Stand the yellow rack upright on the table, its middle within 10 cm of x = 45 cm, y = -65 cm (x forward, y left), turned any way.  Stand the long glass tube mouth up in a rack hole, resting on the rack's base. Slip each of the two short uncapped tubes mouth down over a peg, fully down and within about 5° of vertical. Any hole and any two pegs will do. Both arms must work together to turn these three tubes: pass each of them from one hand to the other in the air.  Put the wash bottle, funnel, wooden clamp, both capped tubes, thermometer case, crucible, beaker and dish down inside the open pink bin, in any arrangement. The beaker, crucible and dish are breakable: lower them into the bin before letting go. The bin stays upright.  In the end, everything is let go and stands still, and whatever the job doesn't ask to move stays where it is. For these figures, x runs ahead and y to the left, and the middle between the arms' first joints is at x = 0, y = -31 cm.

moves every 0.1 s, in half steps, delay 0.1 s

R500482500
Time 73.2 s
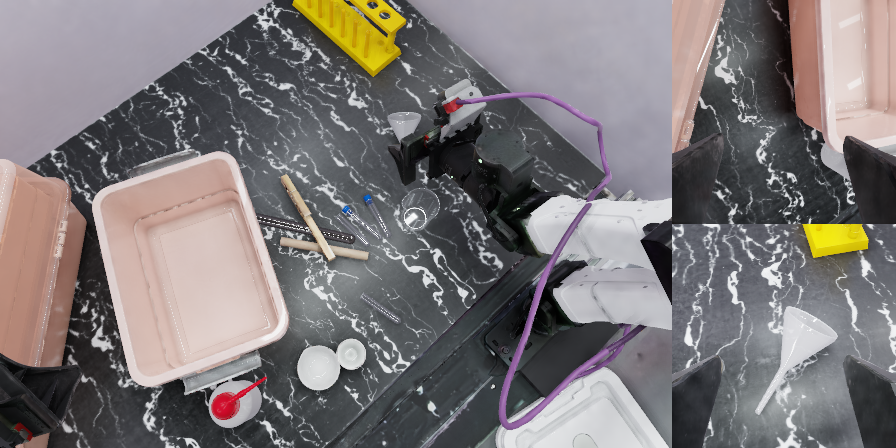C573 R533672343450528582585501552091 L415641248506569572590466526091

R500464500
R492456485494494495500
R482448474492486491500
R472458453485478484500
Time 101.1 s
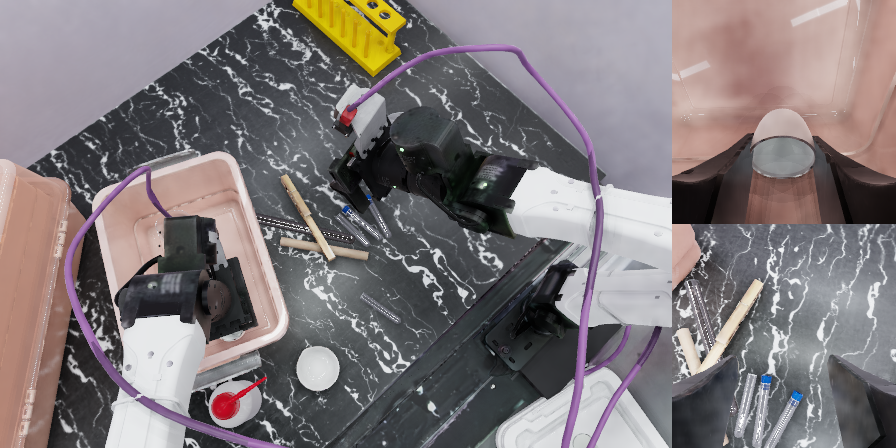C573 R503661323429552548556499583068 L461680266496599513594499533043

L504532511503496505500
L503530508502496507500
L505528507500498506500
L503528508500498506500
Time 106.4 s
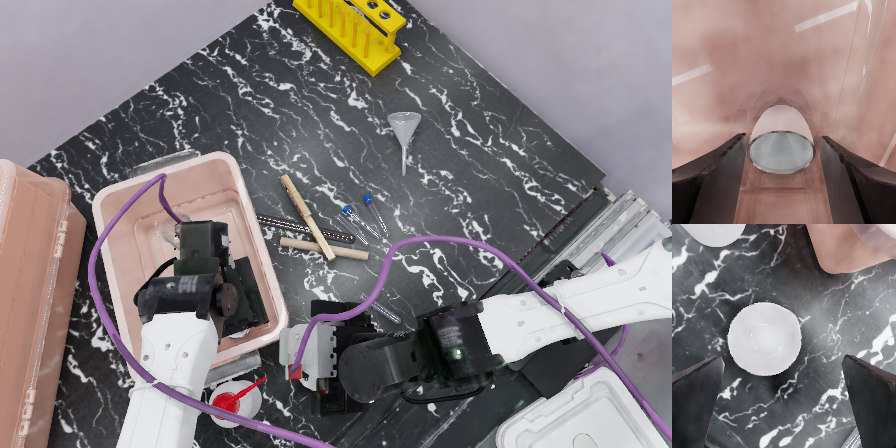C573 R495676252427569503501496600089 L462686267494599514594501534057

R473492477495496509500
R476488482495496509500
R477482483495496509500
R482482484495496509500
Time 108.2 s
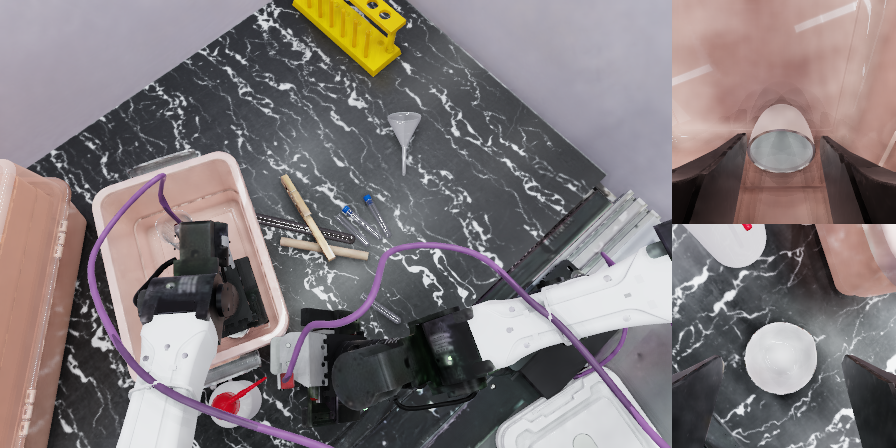C573 R491676249424566500499499600087 L462686267494599514594501534057

R498538496500500500494
R506544500
R512544502
R516548506
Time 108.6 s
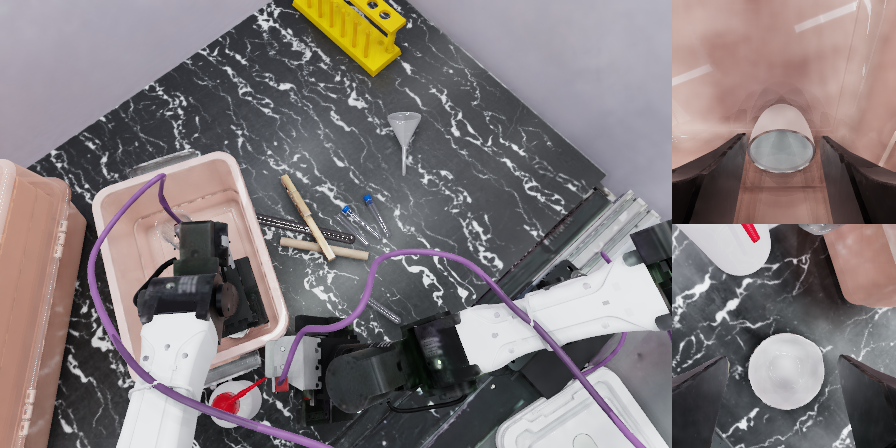C573 R489678248423564499498499600082 L462686267494599514594501534057

R517542504
R519538506
R516534506
R519540506
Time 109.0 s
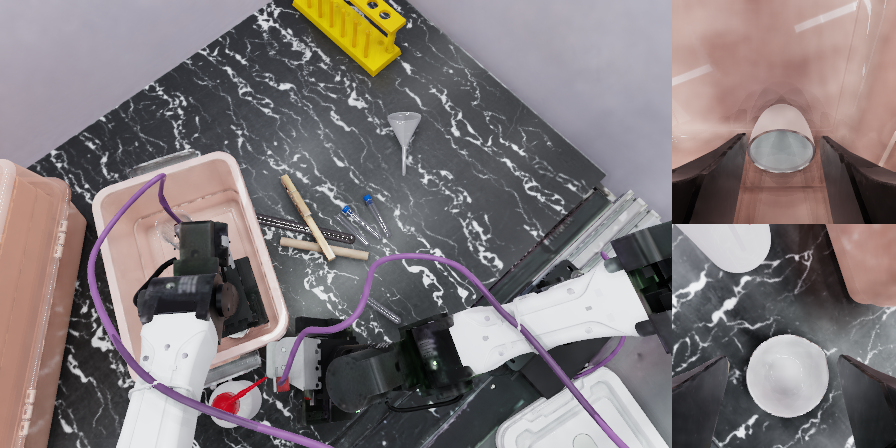C573 R488681247423564499498500600082 L462686267494599514594501534057

R518544507504500495500
R516544506505500494500
R516534506504500495500
R518528507
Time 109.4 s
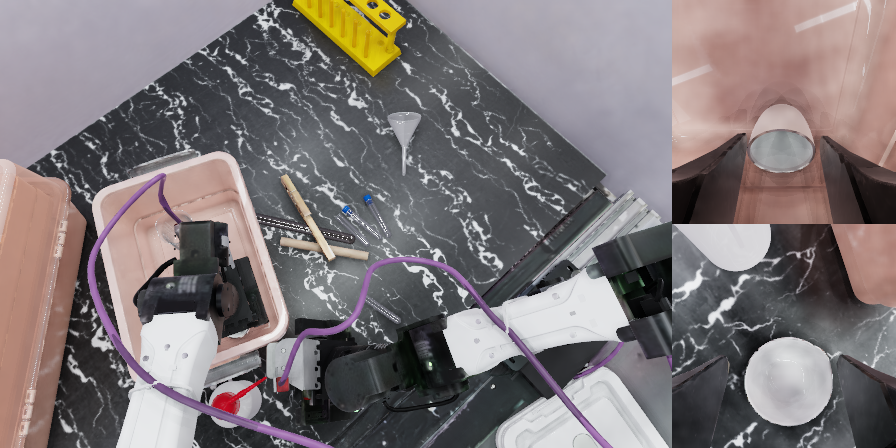C573 R488685247423564499498500600082 L462686267494599514594501534057

R518520510
R519522508504502495500
R522524511504502493500
R522524511504502493500
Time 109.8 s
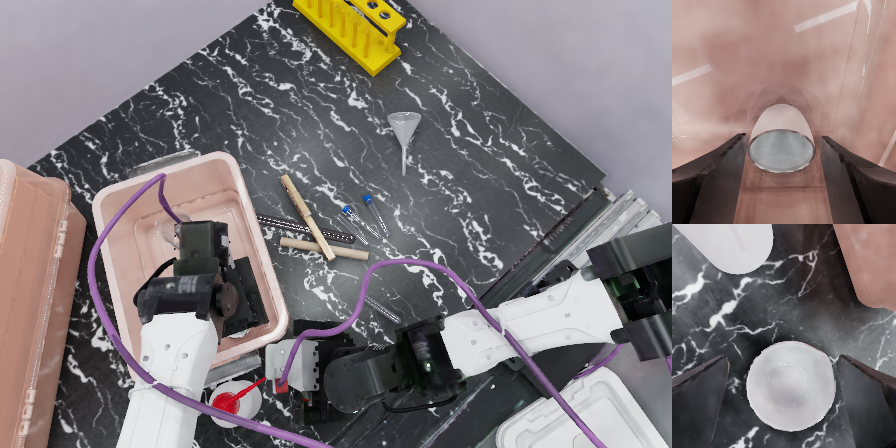C573 R488685247423563499498500600082 L462686267494599514594501534057

R521522510505502494500
R513516509
R506506505
hold
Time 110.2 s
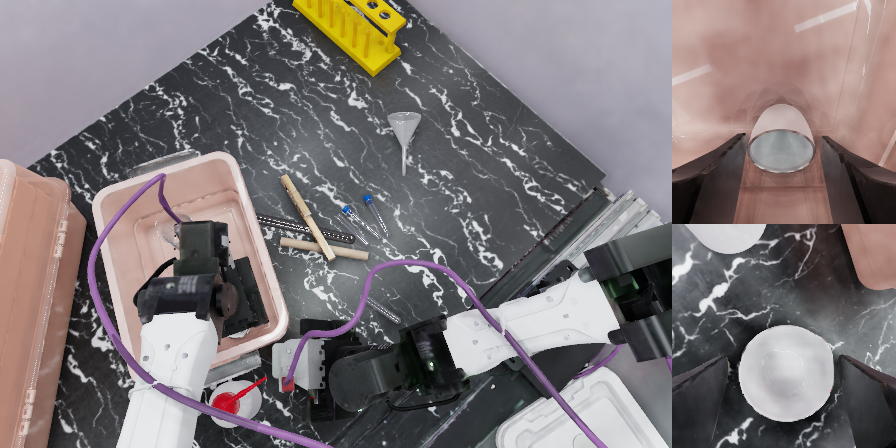C573 R490687248425566500498499600082 L462686267494599514594501534057

hold
hold
hold
R500500500500500500475
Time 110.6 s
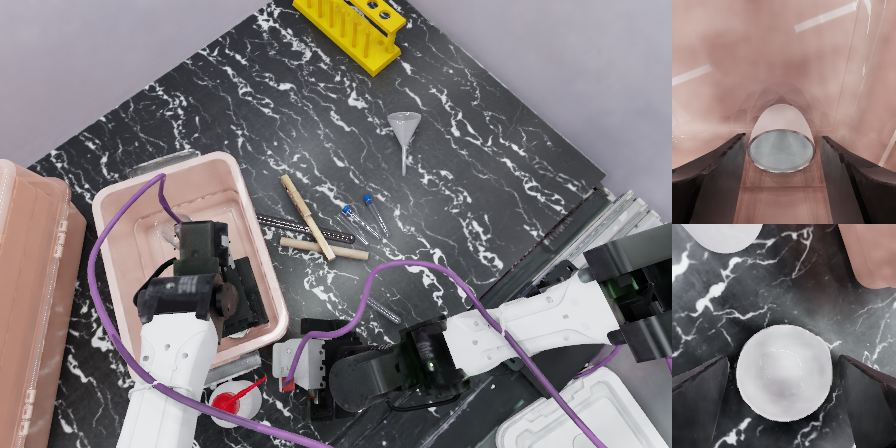C573 R490687248424566501499498600082 L462686267494599514594501534057

R500500500500498500475
R500500500500498500482
R500500500500498500491
R500500500498500499491
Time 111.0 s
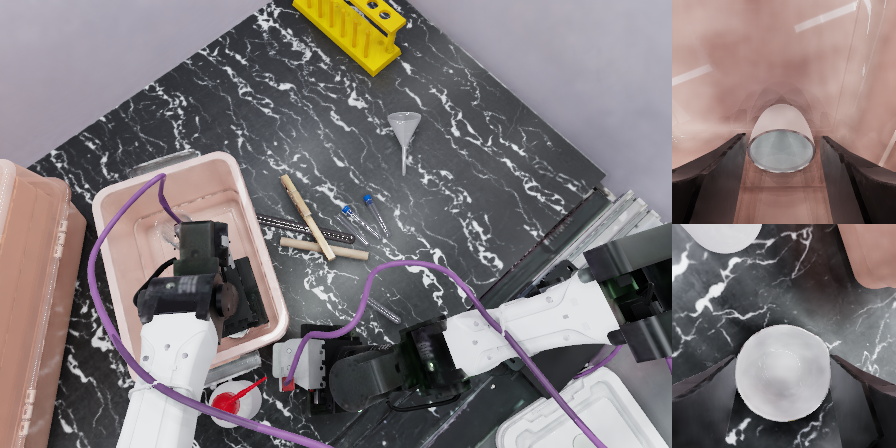C573 R490687248424566501499498600066 L462686267494599514594501534057

R500500500498500499492
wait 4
R501484498 L500482500
R500470497 L500462500
R505436491 L486424501504500501500
R507404485500502497490 L471390507512500502500
R509362474498506499490 L452360504519498506500
R510338464498510499490 L437350491520498507500
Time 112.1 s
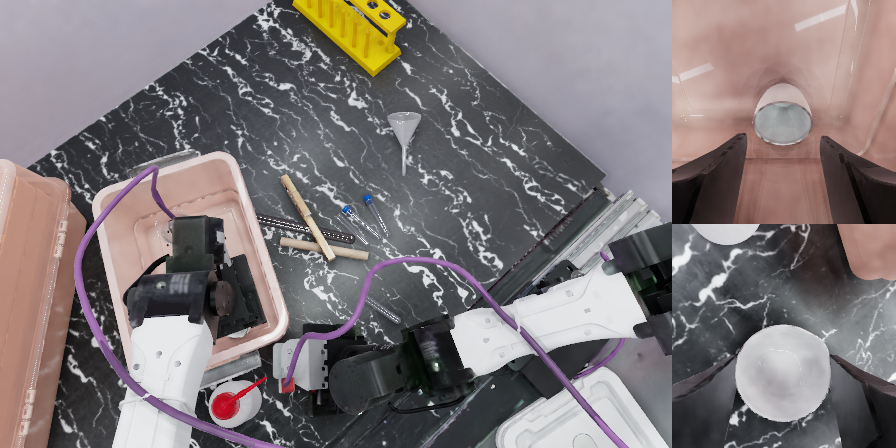C573 R492682247427568501498497600066 L461677267493598516594501534057

R511336475498512496490 L424354472519498508500
R511346493501514490490 L422362459515498510500
R490364521502512488490 L430368446514500512500
R469374534502510488490 L437370438514500512500
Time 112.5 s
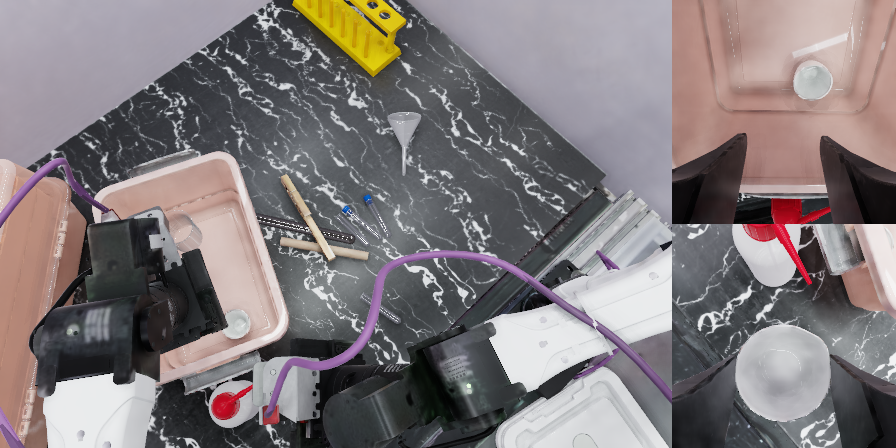C573 R489656241426567499500501600066 L452654264489595528593500538057

R453406546501508490490 L453392431511500509500
R446444557502506488490 L468410430506500505500
R450470555503502487490 L479428429502500504500
R470482535502498488490 L485456453
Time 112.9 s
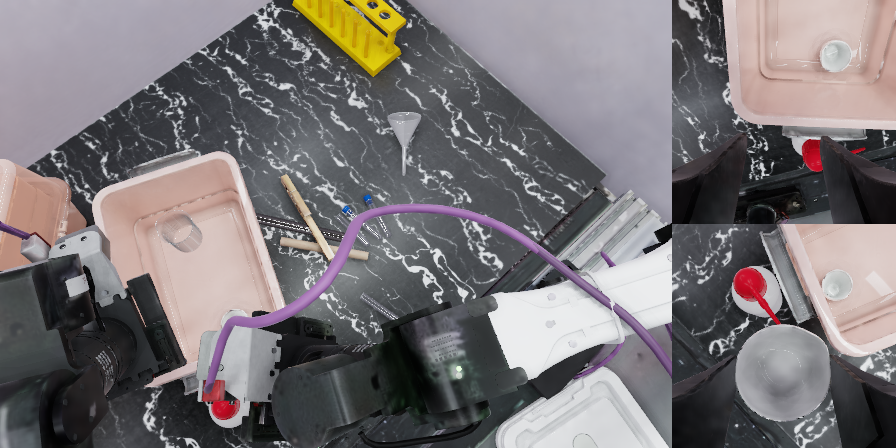C573 R480641247427568503506502600066 L446637253484593534592501540057

R463478537502498494490 L489492451501500498500
R455478546500498497490 L491522445504500498500
R441480563501502498490 L493542431508498497500
R452482551 L493528459511500499500
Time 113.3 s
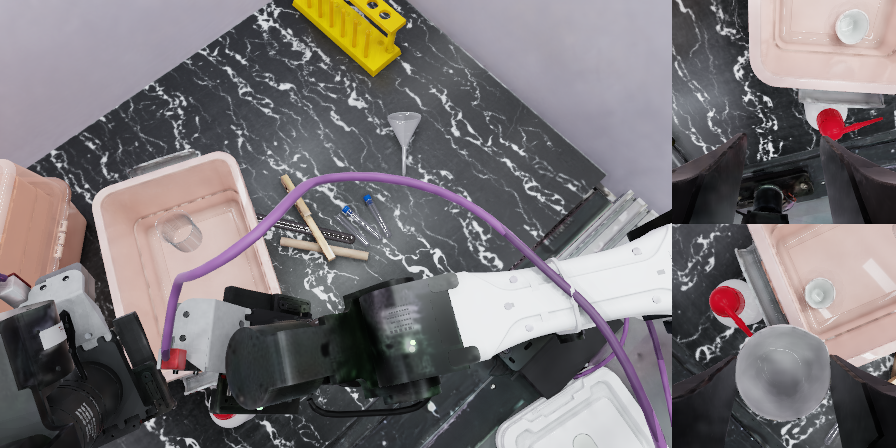C573 R474640253430572504507501600066 L445636242484594531591502541057

R454494548501500498490 L487526476520502501500
R457502545501500496490 L480532483523502504500
R443508554500502497490 L476552466522502505500
R454506550 L479532482519504506500
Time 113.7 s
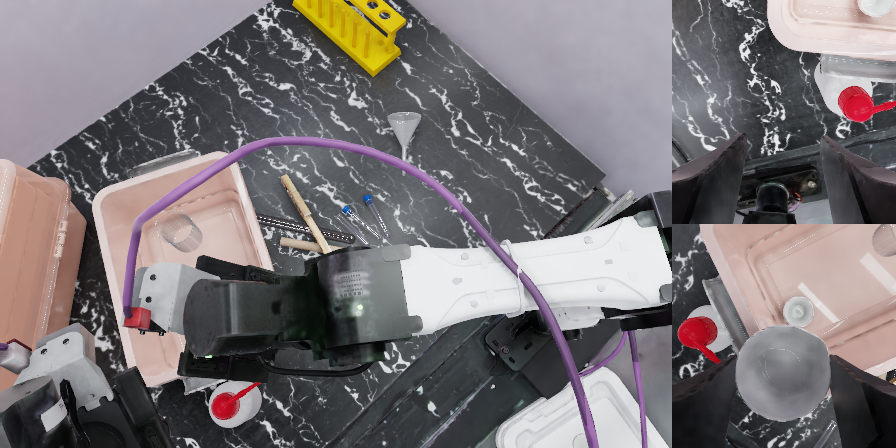C573 R467642261433574506510501600066 L445642231482592534590501544057

R457518545501502498490 L479536500522504508500
R453524533501500498490 L480550514522504508500
R440530533501500498490 L479578506522502508500
R450522531 L481554513520502507500
